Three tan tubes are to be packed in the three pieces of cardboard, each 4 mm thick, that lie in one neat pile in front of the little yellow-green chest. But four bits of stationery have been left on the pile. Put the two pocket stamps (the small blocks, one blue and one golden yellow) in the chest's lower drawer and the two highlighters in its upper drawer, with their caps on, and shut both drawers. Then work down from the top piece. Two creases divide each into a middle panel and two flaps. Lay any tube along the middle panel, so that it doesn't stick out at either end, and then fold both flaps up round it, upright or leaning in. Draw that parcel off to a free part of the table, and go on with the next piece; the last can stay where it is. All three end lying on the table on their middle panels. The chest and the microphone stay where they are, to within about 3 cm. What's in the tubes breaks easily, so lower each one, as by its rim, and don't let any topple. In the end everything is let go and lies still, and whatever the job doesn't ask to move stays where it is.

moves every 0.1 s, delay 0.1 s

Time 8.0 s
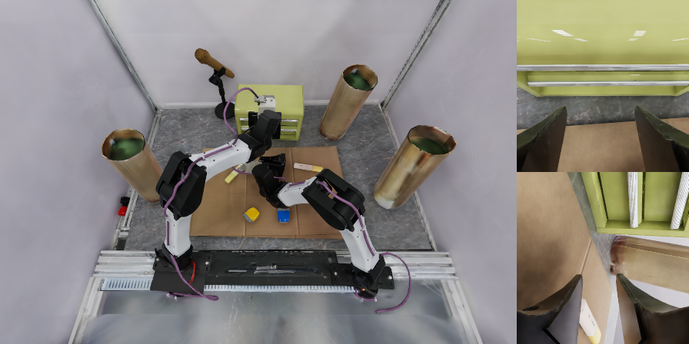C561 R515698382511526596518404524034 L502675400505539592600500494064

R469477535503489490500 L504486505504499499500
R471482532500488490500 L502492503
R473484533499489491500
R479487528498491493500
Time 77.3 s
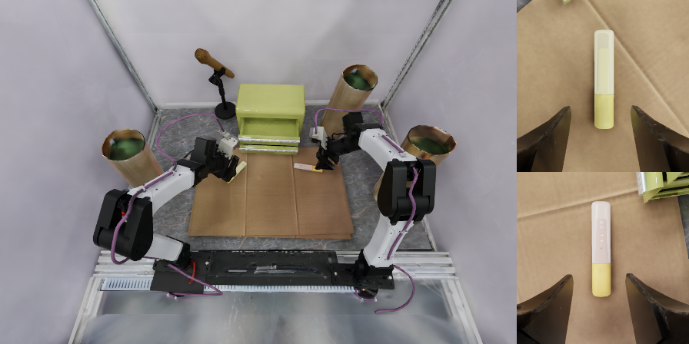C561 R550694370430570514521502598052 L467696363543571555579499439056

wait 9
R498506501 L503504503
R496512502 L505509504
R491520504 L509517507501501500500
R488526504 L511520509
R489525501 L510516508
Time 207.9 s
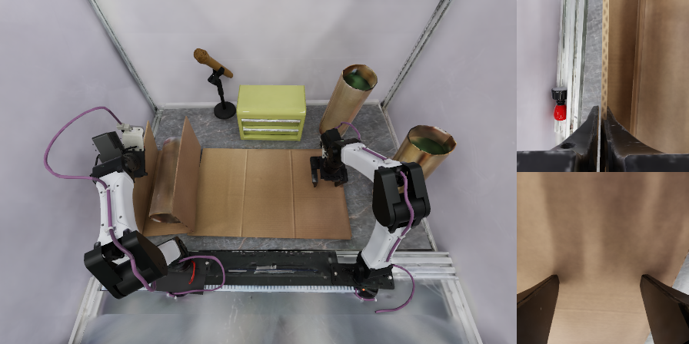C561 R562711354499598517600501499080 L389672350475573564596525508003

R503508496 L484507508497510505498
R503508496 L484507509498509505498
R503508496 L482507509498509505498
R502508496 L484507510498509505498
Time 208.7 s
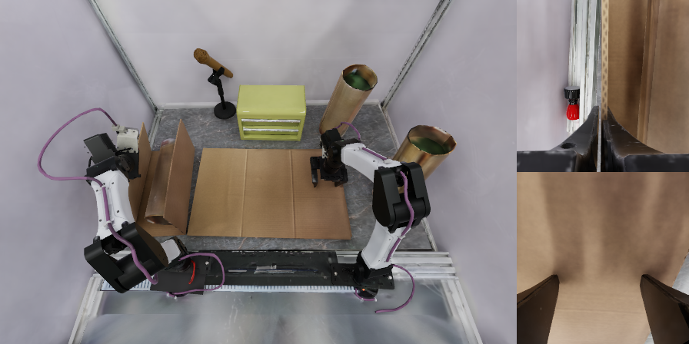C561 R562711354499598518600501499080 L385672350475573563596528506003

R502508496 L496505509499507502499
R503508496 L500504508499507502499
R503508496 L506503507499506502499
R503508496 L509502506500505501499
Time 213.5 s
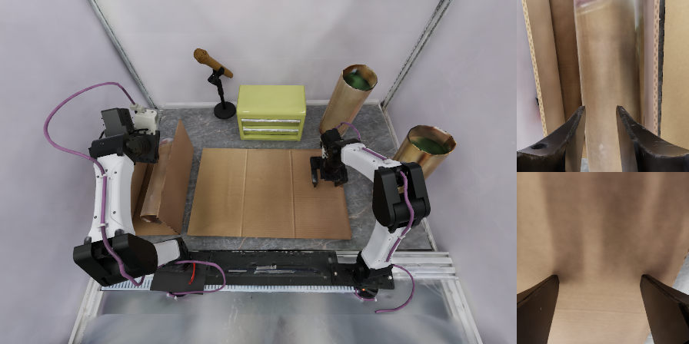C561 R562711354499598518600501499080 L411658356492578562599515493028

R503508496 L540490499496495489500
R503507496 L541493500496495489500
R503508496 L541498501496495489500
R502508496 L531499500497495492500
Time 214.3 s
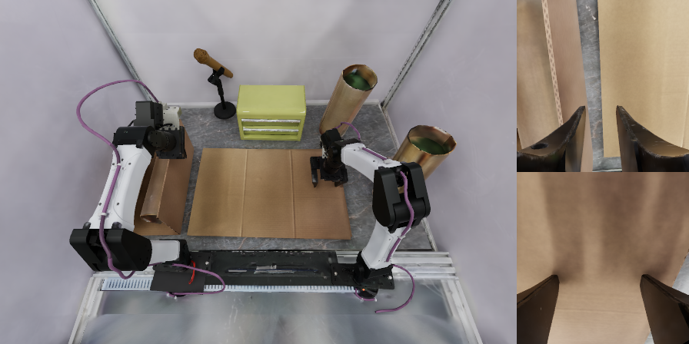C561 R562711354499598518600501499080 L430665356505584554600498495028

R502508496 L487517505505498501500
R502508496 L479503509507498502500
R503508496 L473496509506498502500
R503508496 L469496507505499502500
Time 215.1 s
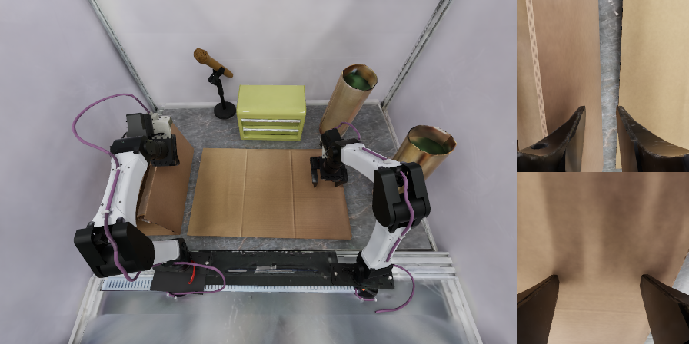C561 R562711354499598518600501499080 L418671357503583556600497499028

R502508496 L474501504502503503500
R503508496 L479500504502503502500
R503508496 L488498504502503502500
R502508496 L493497504502503501500
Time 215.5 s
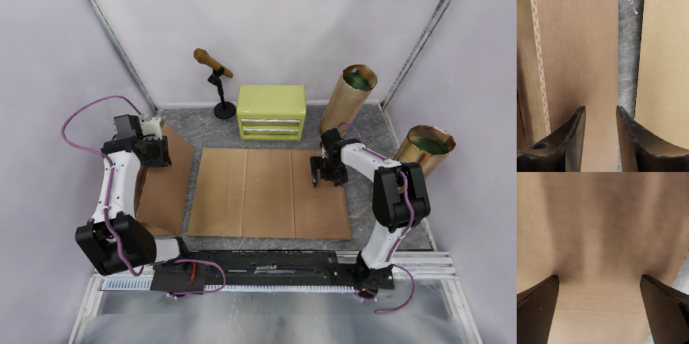C561 R562711354499598518600501499080 L412672357502583556600498499028

R502508496 L496496504502503502500
R502508496 L497496504502502501500
R503508496 L500493503
R503508496 L504490503
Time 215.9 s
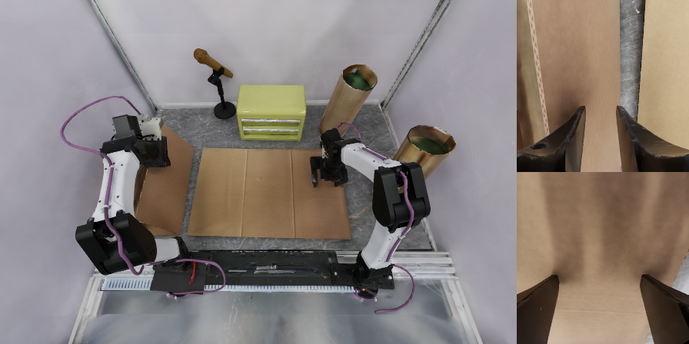C561 R562711354499598518600501499080 L412672357503583556600498497028

R502508496 L511482502
R502508496 L518474502
R502507496 L521460501
R503508496 L520451498
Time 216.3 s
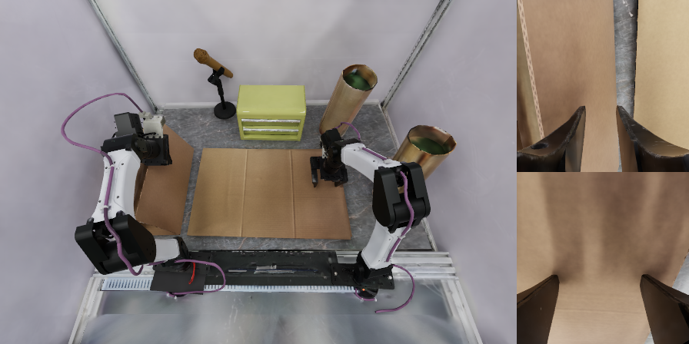C561 R562711354499598518600501499080 L416668359505582557600499494028

R503508496 L514454494500497501500
R502508496 L510463491498496501500
R502507496 L505482489495496500500
R502508496 L502494490494496500500
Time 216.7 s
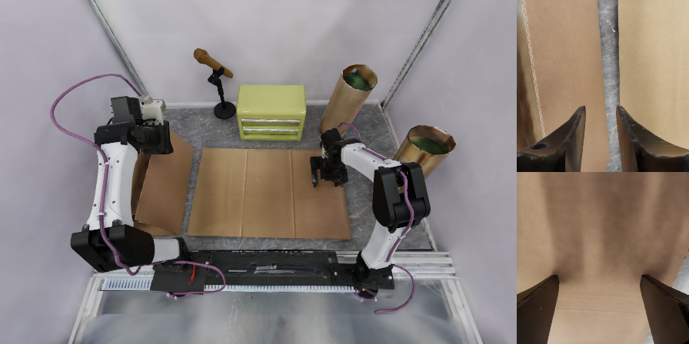C561 R562711354499598518600501499080 L420654360505580560600499494028

R503508496 L500499492495497501500
R502508496 L499498494497497501500
R503508496 L499496496
R502507496 L499494497
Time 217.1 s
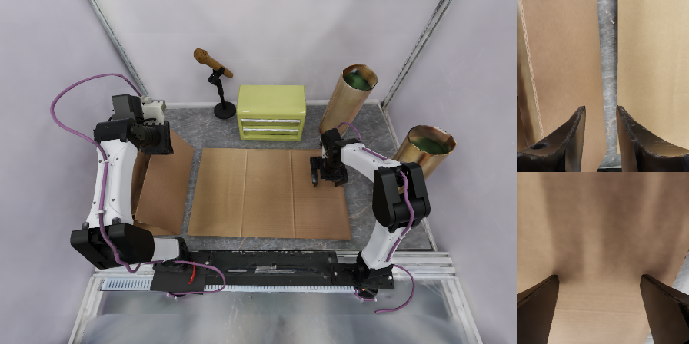C561 R562711354499598518600501499080 L420655358504582557600498495028

R502508496 L500495498
R502508496 L500496499
R503508496 L500498499
R502508496
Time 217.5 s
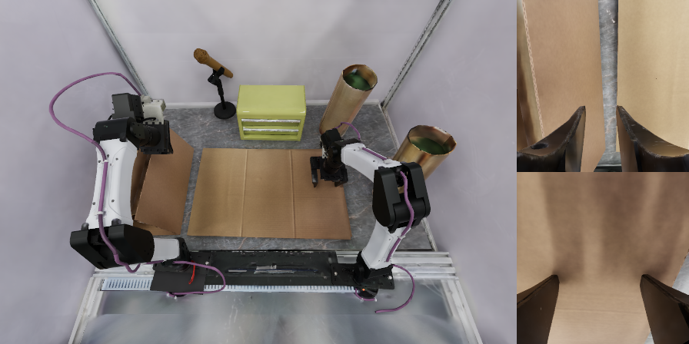C561 R562711354499598518600501499080 L420654358503582557600499497028

R502508496
R503507496
R502508496
R503508496 L512500498
R503508496 L524502497501499500500
R502508496 L537503495
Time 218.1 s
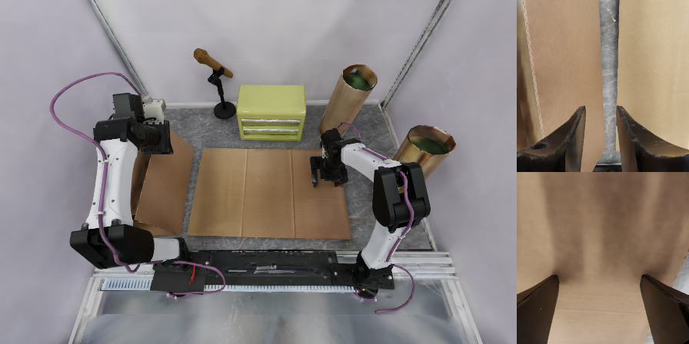C561 R562711354499598518600501499080 L423654358502583556600500496028

R502508496 L542505492501496499500
R502508496 L540509491500494499500
R503508496 L537516493500492499500
R503508496 L535522495500491500500
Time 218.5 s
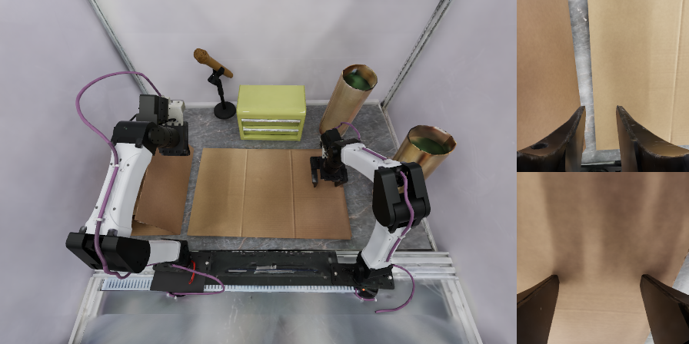C561 R562711354499598518600501499080 L439654355505582557600499494028

R502507496 L525521497500491500500
R502508496 L512528501501492500500
R503508496 L501534504502493500500
R502508496 L493541504502494501500
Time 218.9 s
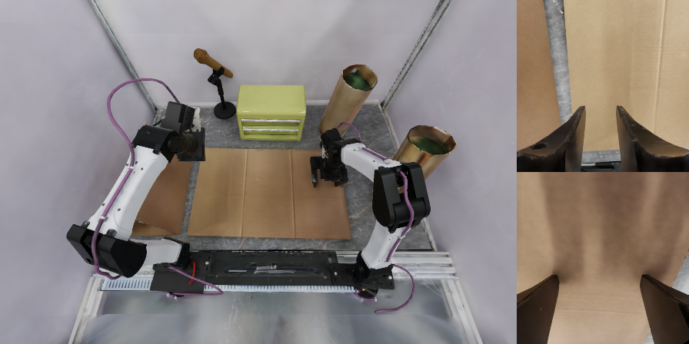C561 R562711354499598518600501499080 L447662353503583555600498498028

R502508496 L491539505502496501500
R502507496 L484524508504497500500
R503508496 L477512508505498500500
R502508496 L471504507505498500500
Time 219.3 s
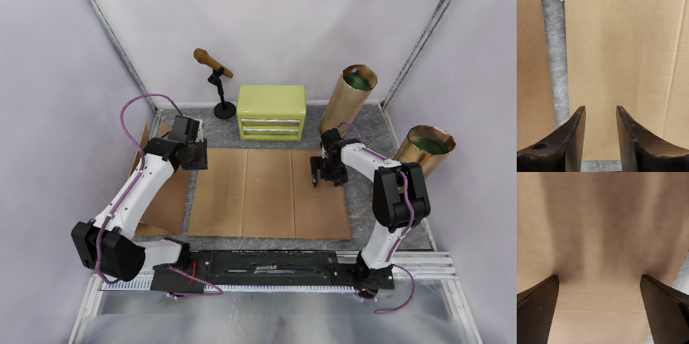C561 R562711354499598518600501499080 L443671353499584555600499502028

R503508496 L471503504503501500500
R503508496 L473506502502503500500
R503508496 L474509500500504500500
R502508496 L475510499500505500500
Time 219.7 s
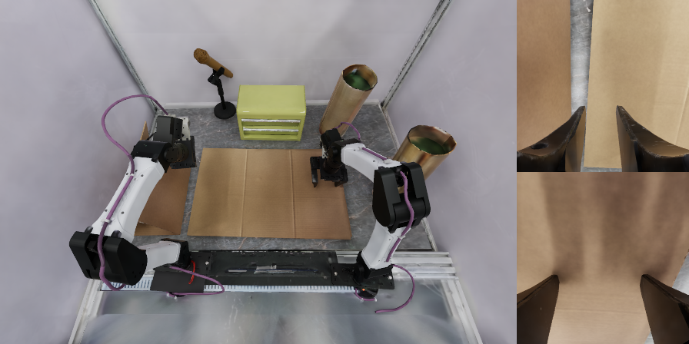C561 R562711354499598518600501499080 L433670355497582557600499506028

R502508496 L475509499500505500500
R503508496 L475508499500505500500
R503508496 L475508499500505500500
R502508496 L476508499500505500500
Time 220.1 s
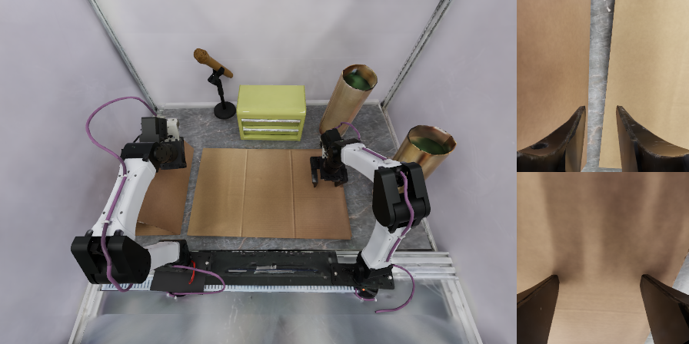C561 R562711354499598518600501499080 L425670354497582557600500506028

R502507496 L477509499500505500500
R502508496 L477509499500506500500
R503508496 L476509500500506500500
R503508496 L476510501500505500500
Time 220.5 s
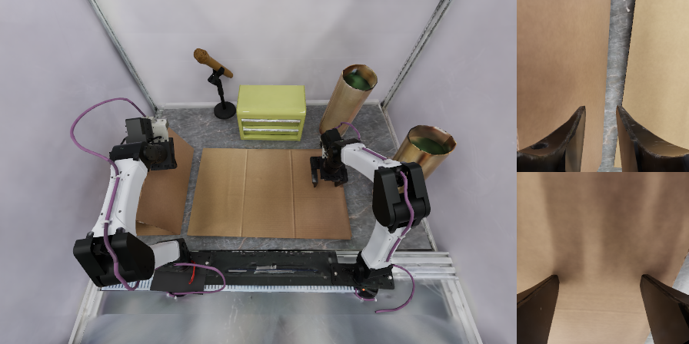C561 R562711354499598518600501499080 L416670354496582557600500506028

R502508496 L476510502500505500500
R502508496 L480509502500506499500
R503508496 L483508503500506499500
R502508496 L490505503501505499500
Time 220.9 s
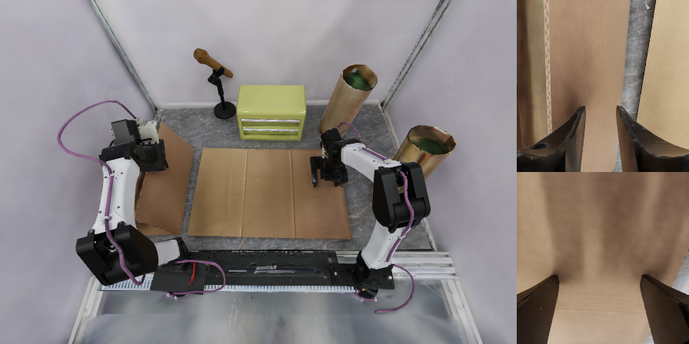C561 R562711354499598518600501499080 L409672353497583556600500506028

R502508496 L495504504501505500500
R502508496 L499502504502504500500
R503508496 L499501504502503500500
R502508496 L503499504502503499500
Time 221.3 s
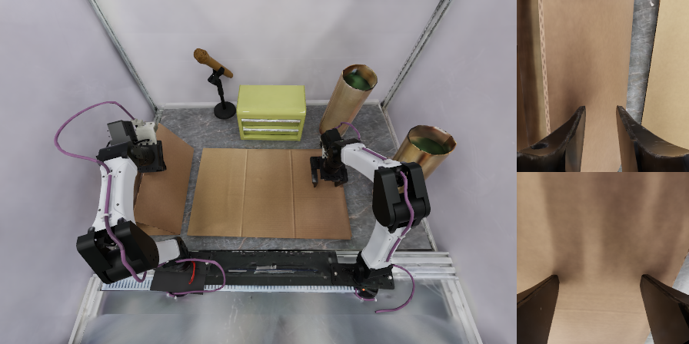C561 R562711354499598518600501499080 L408673353498583556600500504028

R502508496 L507496504502503499500
R502507496 L514488504502502499500
R503508496 L520480503
R503508496 L523466502
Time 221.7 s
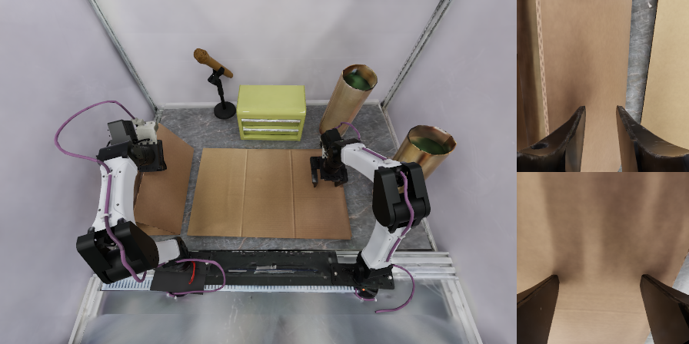C561 R562711354499598518600501499080 L411670354499582557600500502028

R502508496 L521458498
R502508496 L515461494
R502507496 L512470492496497499500
R502508496 L507491490494497499500
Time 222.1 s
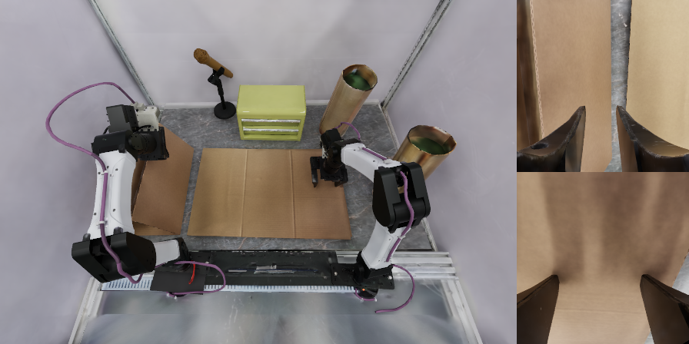C561 R562711354499598518600501499080 L417655356500578562600500500028

R502508496 L504503490493498499500
R503508496 L501508491494498499500
R503507496 L500507494495498500500
R502508496 L500506496496498500500
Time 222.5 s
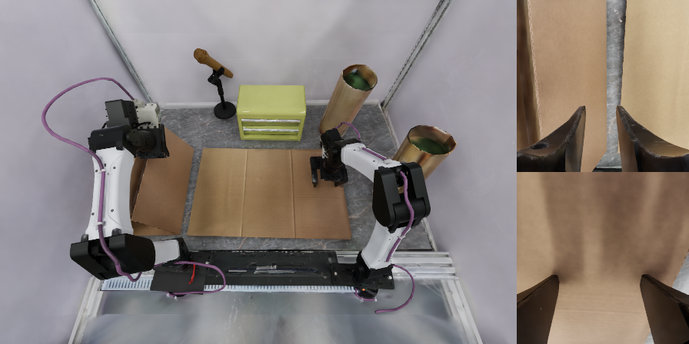C561 R562711354499598518600501499080 L418654355500580559600499501028

R503508496 L500505497497499500500
R503508496 L500503498
R502507496
R502508496
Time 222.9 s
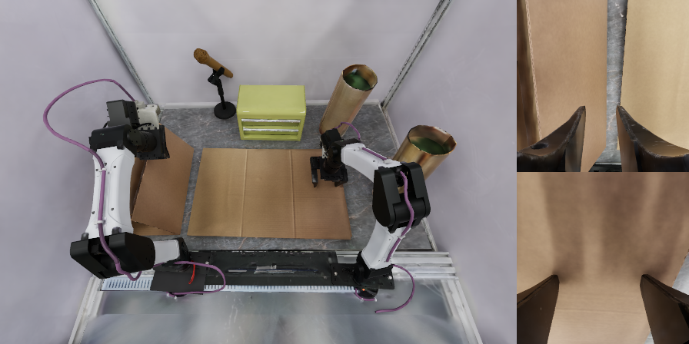C561 R562711354499598518600501499080 L417655354500582557600499502028

R502508496
R503508496
R503508496
R502507496
R503499493497500499500 L505508502499499501510
R504490490496500499500 L509517503498499502510
R504484490496500498500 L517529503495499501524
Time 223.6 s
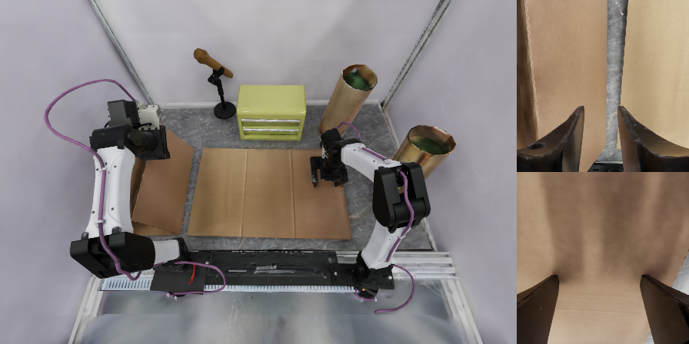C561 R562711354499598518600501499080 L419656354500582557600500501037

R505478489496500498500 L520540502492499501517
R505474491497500498500 L519541501492498500512
R508462495501500498494 L519541502492498500518
R511449502507500498494 L519540502493497500517
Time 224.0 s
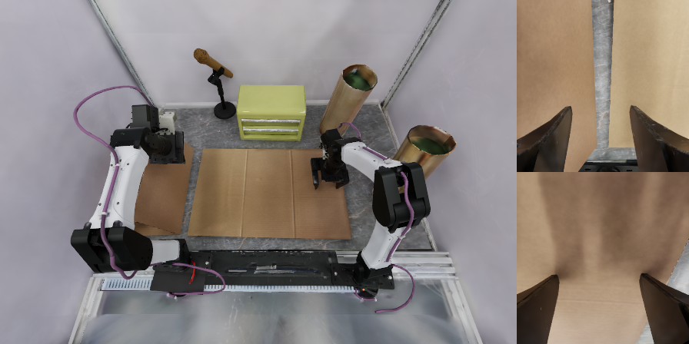C561 R562709350500599512600500500079 L426667354501587548600500499059

R514440504510501497500 L520539502493497500512
R516435505512501497493 L521540501493497500510
R519437504511501497493 L521541500492497500509
R521442502510502497495 L520541500492497500506
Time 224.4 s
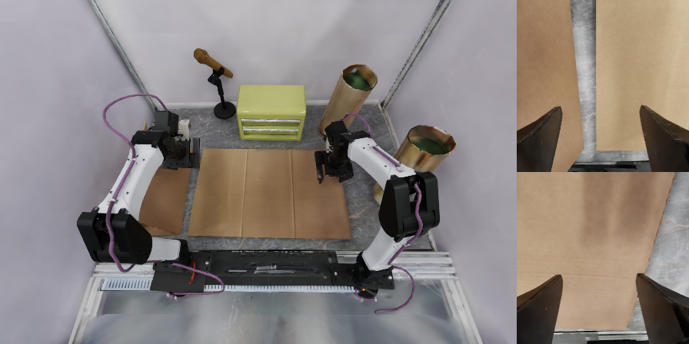C561 R564693353501597523600499501068 L435679354501592540600499499079

R521443500509502496493 L520542500492498500500
R520442499510501496494 L521542499492498500500
R519441499510501496495 L521541498492498500500
R521440499510501496493 L521541496492498500500
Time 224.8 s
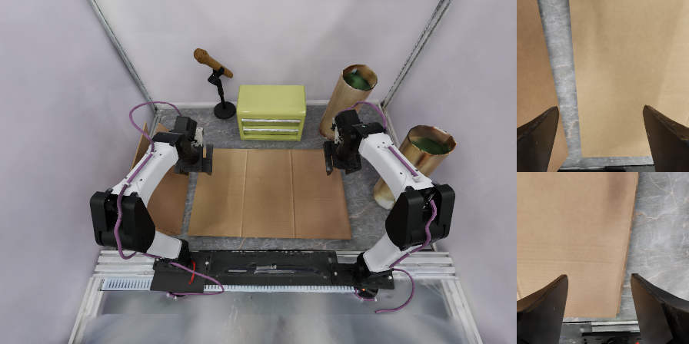C561 R568681354502595530600497500062 L442689354502595532600499498079

R521440499510502496493 L520542495491498500500
R521442498510502496495 L519541494491498500500
R521443497510501497493 L516537494491498501500
R521442496511501497494 L513532493492498501500
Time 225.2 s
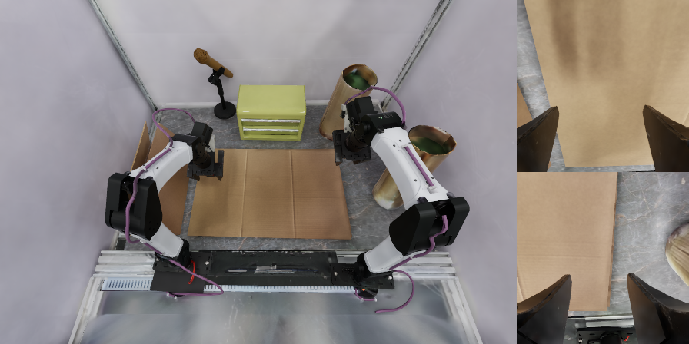C561 R571667356504592538600495500053 L449700354502597523600499498079

R521442497511501497500 L510527492493498501500
R521441496512501497500 L505518493496498501500
R522442496512501497500 L501511494498498500500
R524444494512501497500 L498507494
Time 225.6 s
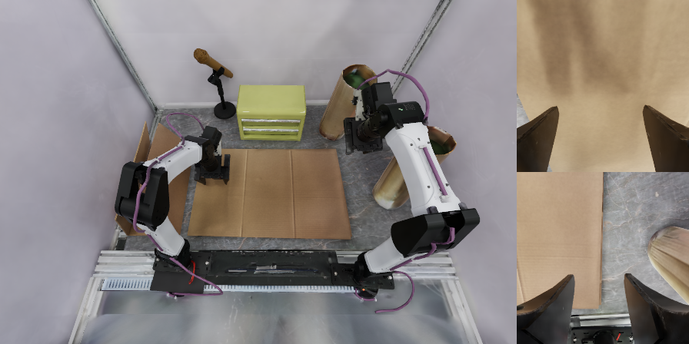C561 R576653358505588547600494500049 L452705353501598519600499499079

R526445494512501498495 L497506494
R526445493513500498495 L496506493
R525447494513500499500 L496506492
R526450494514498500500 L496505493
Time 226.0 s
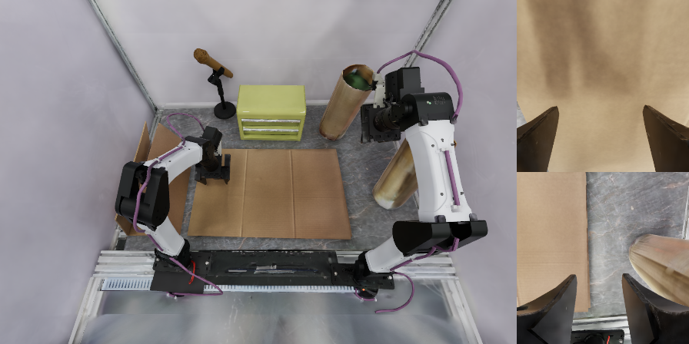C561 R584639359509582557600492497045 L452706353501598518600499500079

R527453494514497500500 L497502496
R528457494514497500500
R531461492513497500500
R534465491513496500500
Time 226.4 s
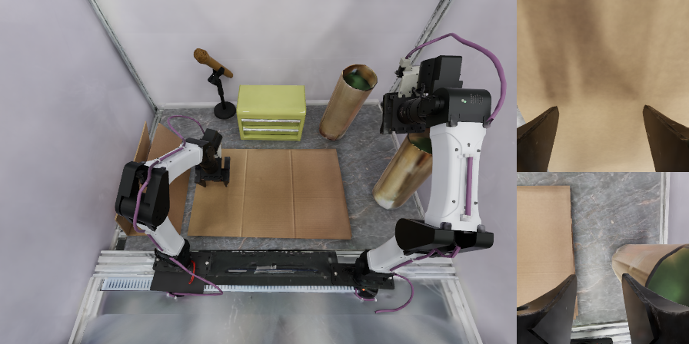C561 R594628359510575565600492495045 L452707351501599517600499500079

R535469490512496500500
R536475489512496500500
R535476489512495500500
R535478489513495499500
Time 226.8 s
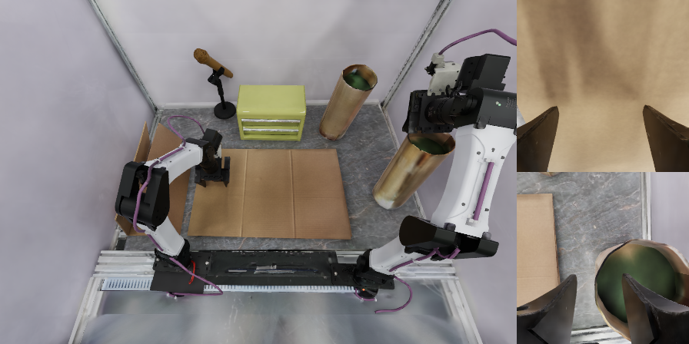C561 R608626356510572568599493493045 L452707351501599517600499500079

R536480490512495498500
R532482492511495498500
R527483494510495498500
R522485497509496498500
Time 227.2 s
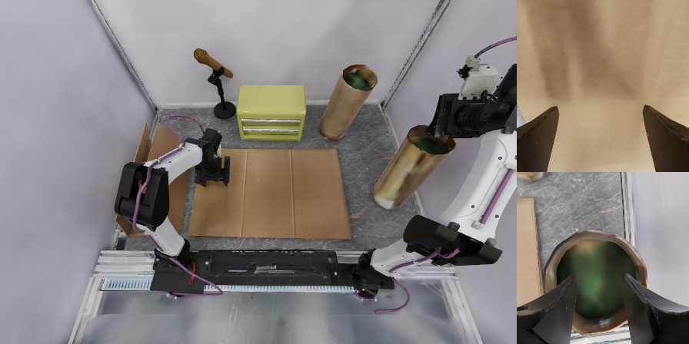C561 R621624352511569572599493491045 L452706352501598518600499500079

R515485500509496498500
R513486502508496498500
R512486503507497498500
R512487502507498498500
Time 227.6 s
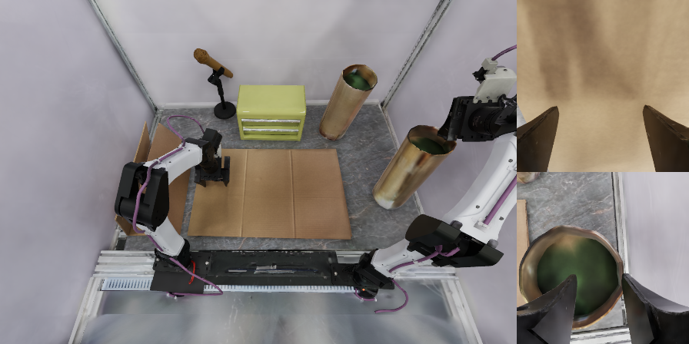C561 R626624350511567573599493492045 L452706352501598518600499500079

R511486502507498498500
R509485501507498497500
R509485501507498497500
R509485502507498497500
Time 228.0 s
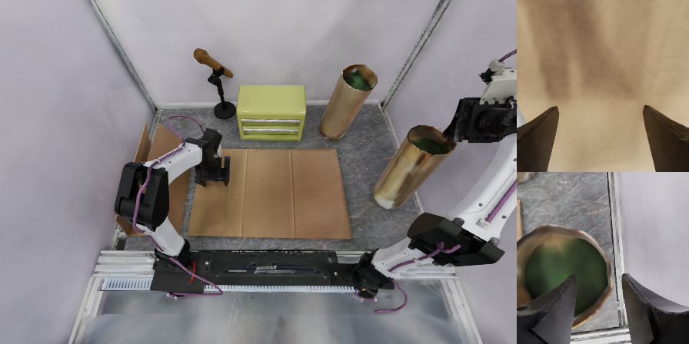C561 R629624350511567574599493492045 L452706352501598518600499500079

R509485502507499498500
R506484502507499498500
R503484503507498498500
R501484503507498498500
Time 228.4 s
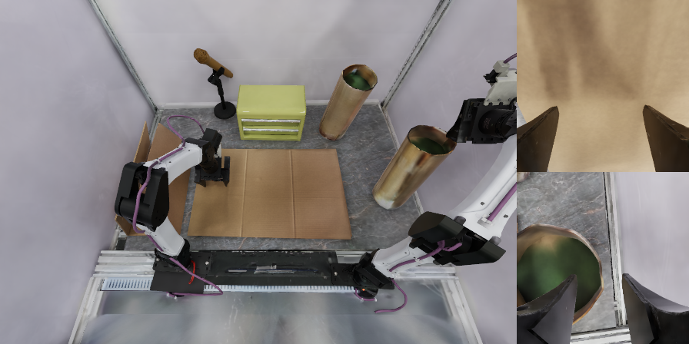C561 R632625349512567574599493491045 L452706352501598518600499500079

R501483503507498498500
R501484503507498498500
R501484503506498497500
R501486502505499498500
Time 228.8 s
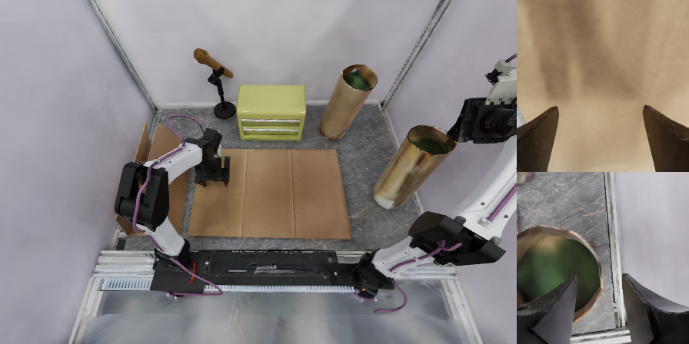C561 R632623350511565575599492492045 L452706352501598518600499500079

R500490502504499498500
R500495501
hold
R499502499
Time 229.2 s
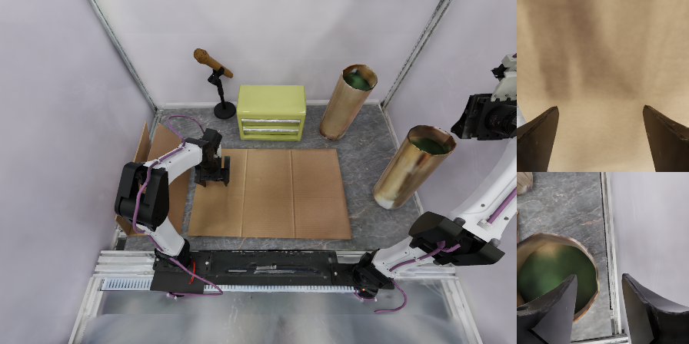C561 R632620351512561578599491492045 L452706352501598518600499500079

R499502499
R499503498
R499503498
R499503498
R499501498
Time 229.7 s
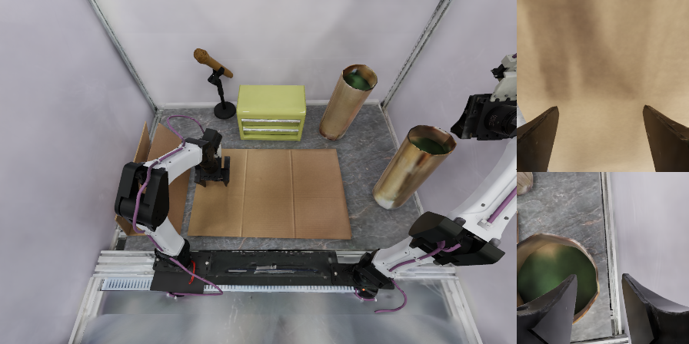C561 R632621351511562578599491492045 L452706352501598518600499500079

R499499498
R499498498
R499498499
hold
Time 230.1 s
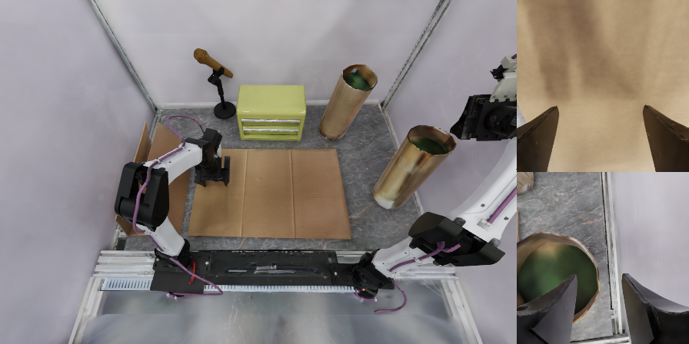C561 R632620350511562578599491492045 L452706352501598518600499500079

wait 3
R499506501498500500500 L500502500
R498511501496501501500 L500503500
R498521502493501501500 L499506501499501500500
R499526502492502501500 L498508502
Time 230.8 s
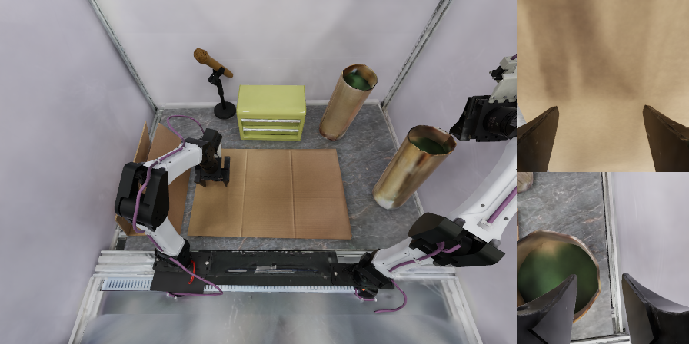C561 R632623350512564576599492492045 L452706352501598518600499500079

R499530503491501500500 L498511502
R501527503491501499500 L497513503499502501500
R503517503494501498500 L496513502
R503514503495501498500 L496514502
